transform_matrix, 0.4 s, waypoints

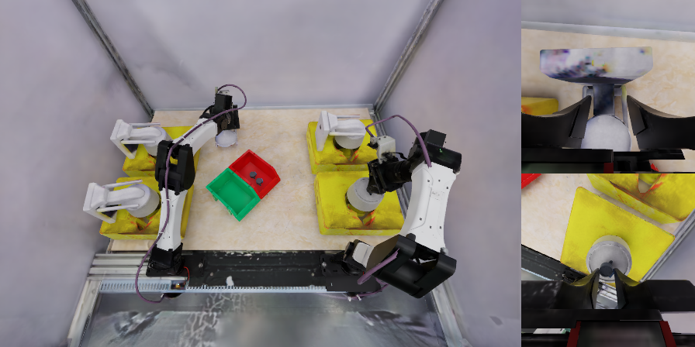R 212 -364 195, 39 27 -88, 42 -90 -9, 30. L 601 156 69, 76 6 -65, 8 -100 0, 68. Camera -111 -23 857, 49 3 -87, 0 -100 -3
right matrix: 0.820 0.416 0.394 0.212 0.329 -0.904 0.272 -0.364 0.469 -0.093 -0.878 0.195; gripper: 0.030
left matrix: 0.644 0.075 0.762 0.601 0.050 -0.997 0.056 0.156 0.764 0.001 -0.646 0.069; gripper: 0.068

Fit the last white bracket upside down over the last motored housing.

right matrix: 0.817 0.415 0.400 0.216 0.329 -0.905 0.268 -0.365 0.474 -0.088 -0.876 0.190; gripper: 0.000
left matrix: 0.630 0.086 0.772 0.602 0.053 -0.996 0.067 0.162 0.775 -0.001 -0.632 0.060; gripper: 0.067
